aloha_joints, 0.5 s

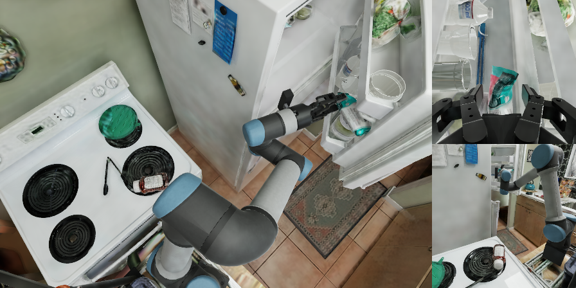R joints -187 -67 101 -218 -123 -92, 684 -82 464, 77 -64 6, -4 4 100, 54. Camera 139 33 1099, 34 20 -92, 50 -86 0
[-3.262, -1.166, 1.771, -3.813, -2.143, -1.610, 0.64]

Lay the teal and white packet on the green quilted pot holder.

[-3.289, -1.096, 1.705, -3.897, -2.115, -1.650, 0.64]
